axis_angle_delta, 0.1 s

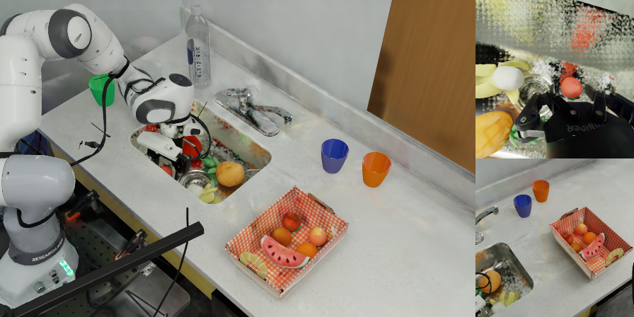R 458 76 -129, -27 1 -96, -20 98 7, 75. Camera -265 -872 1288, 49 44 -75, 67 -74 0

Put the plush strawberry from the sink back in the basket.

position: 0.0 0.1 0.0; rotation: 0.43 0.90 -0.01 0.2; gripper: 7.5
